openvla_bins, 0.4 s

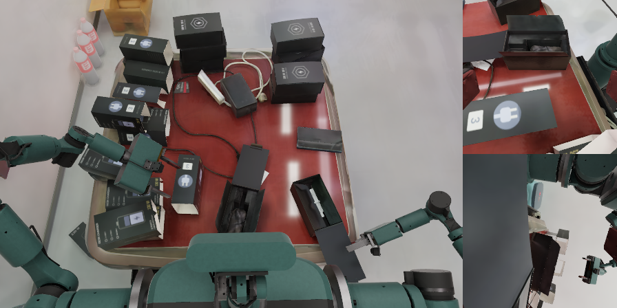R 365 289 1076, -90 42 10, -21 -23 -95, 86. L -175 76 1013, 75 46 48, -25 86 -44, 86. Camera 1183, -1 -46 -89

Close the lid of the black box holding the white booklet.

129 131 127 128 128 128 255 128 128 128 128 128 128 254
